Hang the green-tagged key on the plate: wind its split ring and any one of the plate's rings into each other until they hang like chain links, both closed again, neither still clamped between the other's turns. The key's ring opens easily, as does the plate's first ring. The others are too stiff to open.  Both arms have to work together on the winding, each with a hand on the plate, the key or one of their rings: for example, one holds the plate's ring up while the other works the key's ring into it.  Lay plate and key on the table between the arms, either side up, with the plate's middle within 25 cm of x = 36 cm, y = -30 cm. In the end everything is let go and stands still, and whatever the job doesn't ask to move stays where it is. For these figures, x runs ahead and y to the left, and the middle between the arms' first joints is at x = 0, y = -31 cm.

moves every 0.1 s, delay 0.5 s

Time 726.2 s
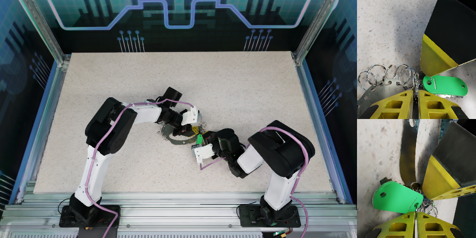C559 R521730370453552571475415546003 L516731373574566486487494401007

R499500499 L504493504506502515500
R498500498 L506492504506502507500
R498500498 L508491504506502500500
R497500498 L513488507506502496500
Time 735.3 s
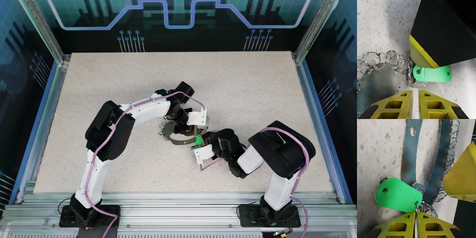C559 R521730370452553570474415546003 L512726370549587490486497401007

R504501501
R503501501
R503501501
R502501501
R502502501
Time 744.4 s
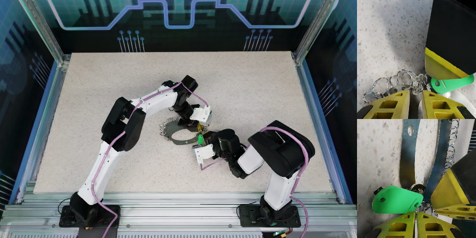C559 R522730370453552572475415545003 L520729376555580475460498408014

L496503500
L497501500
hold
hold
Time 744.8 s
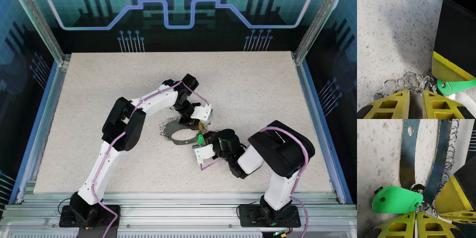C559 R522730370453552572475415545003 L520728377555580476460499408014

hold
hold
hold
L500502501
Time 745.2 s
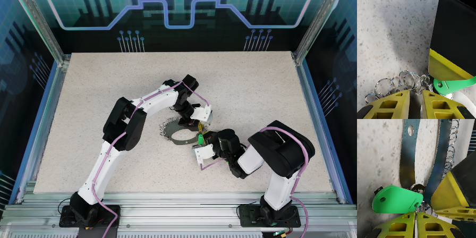C559 R522730370453552572475415545003 L520729376554580474461497408014

L501503501
L502503500
L502504500
L503503500
L504503500
L503503500
L503503501
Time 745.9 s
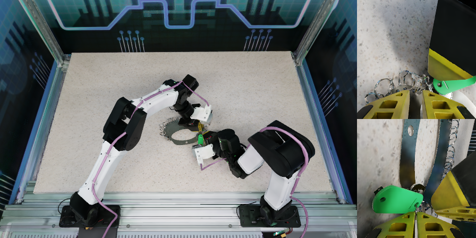C559 R522730370453552572475415545003 L520730376553580474460496408014

L503502502
L503502502
L502502501501500500495
L502501501501500500495
L501500500
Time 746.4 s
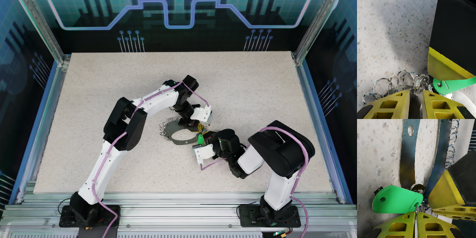C559 R522730370453552572475415545003 L520730376553580473460496408014

L501500500
L500500498
L500500497
L499500496
L499501495
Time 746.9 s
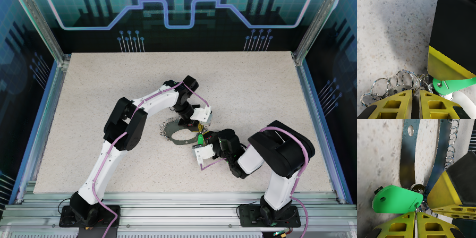C559 R522730370453552572475415545003 L519731376553580473460496408009

L498500494
L498499495
L499497496
L500496496
L499496496
L499496496
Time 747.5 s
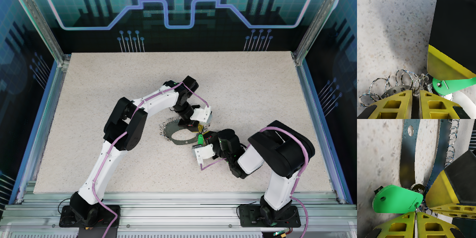C559 R522730370453552572475415545003 L519731375553580473460495408009

L499496496
L499495497
L499495497
L500496498
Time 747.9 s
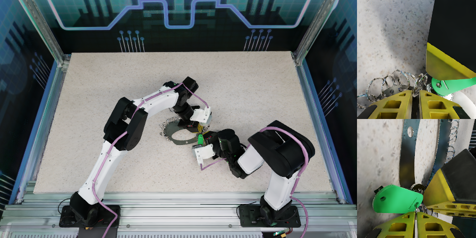C559 R522730370453552572475415545003 L519732375553580473460495408009

L500496499
L500496499
L500496499
L500496499
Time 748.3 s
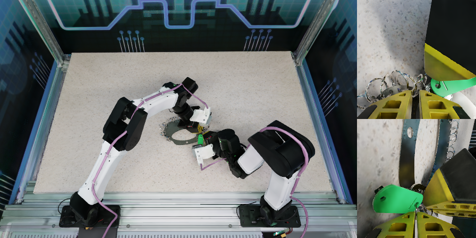C559 R522730370453552572475415545003 L519732375554580473460497408009

L500496499
L500496500
L499497500
L499497500
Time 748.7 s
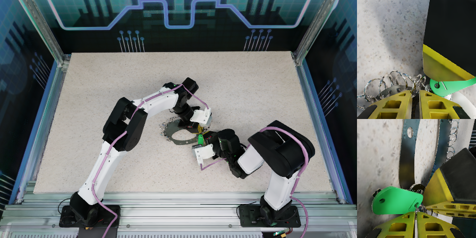C559 R522730370453552572475415545003 L519732375553581474460497408009

L499497500
L499498500
L500498501
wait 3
L500499501
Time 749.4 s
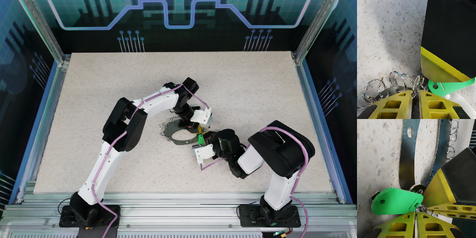C559 R522730370453552572475415545003 L519731374553581474460497408009

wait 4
L500498501
L500497502
L500498501500500499495
L501498501500500499495
L501498500
L501497500
L501498500
L501498500500500499505
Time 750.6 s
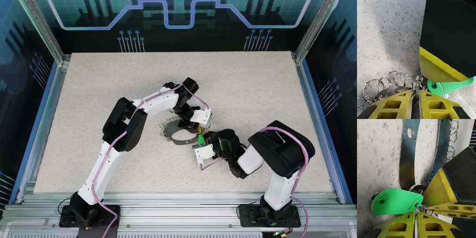C559 R522730370453552572475415545003 L519731374552581474460496408007

L501498500
L501498500
L501498500
L501498500
L501498500
L501498500
L501498500
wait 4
L504497501500501496500
L506496501499501493500
L506495501498502490500
L506495501497502487500
L506495501497502486500
L505495501497502486500
L505495502498502486500
L504494502498502486500
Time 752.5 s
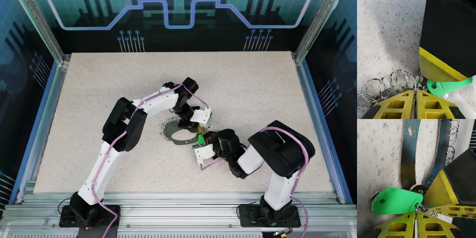C559 R522730370453552572475415545003 L519731374553580473460496408004

L504494502498502486500
L504494502498502486500
L503494502498502486500
L503494503498502486500
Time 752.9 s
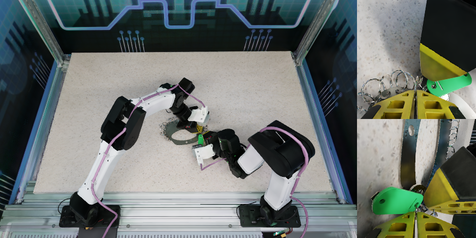C559 R522730370453552572475415545003 L519731374560574470461495408004

L503494503498502485500
L503495503498502485500
L502496502497502485500
R501502500 L502497501497502485500
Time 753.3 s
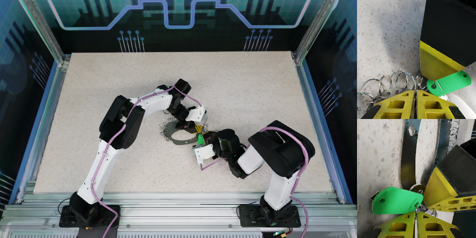C559 R522730370453552571475415545003 L519731374567567468461495408004

R502503499 L501498501496502486500
R502503499 L501499501496502487500
R502503499 L500502501496502489500
R502503499 L499505500496501491500
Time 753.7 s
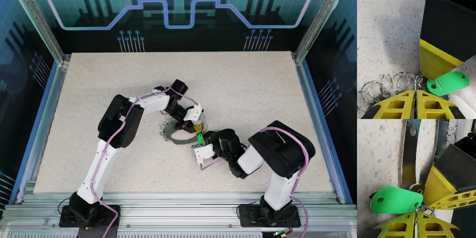C559 R521729371453551572475414545003 L519731374572561466461495408004

R502504499 L499506499496501492500
R502505499 L499507499497501493500
R502504499 L499506500497501494500
R502504499 L499506500497501495500
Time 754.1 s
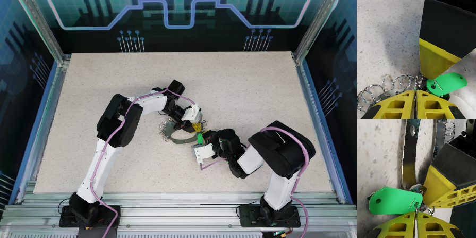C559 R521729371452550572476414544003 L519730374576555465460496408004

R502504499 L499506500497501495500
R502504499 L499506500497501495500
R502503499 L499506500497501496500
R502503499 L499506500497501496500
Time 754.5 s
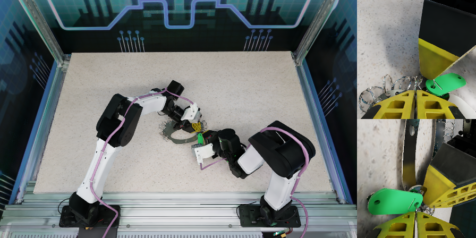C559 R521728371452550572476413544003 L519730374577552465460497408004

R502503499 L499506500498501498500
R501503499 L499506500
R501502500 L499505501
L500504502
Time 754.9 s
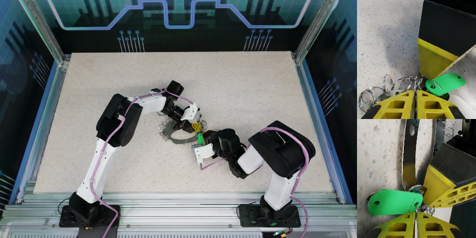C559 R521728371452550572476414544003 L519730374578551464460497408004

L500503502
L500503503
L500503503
L500503502
